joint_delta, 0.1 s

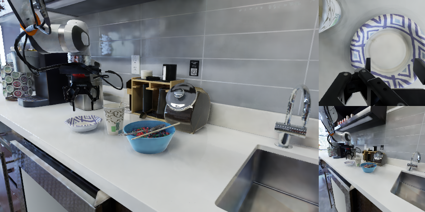R joints 5 16 19 -111 -10 122 -14, 548 214 84, -6 -8 -100, -68 74 -2, 68. Camera -10 -430 294, 86 45 -23, 46 -89 2

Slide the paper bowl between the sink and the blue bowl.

R490483501460519555499499
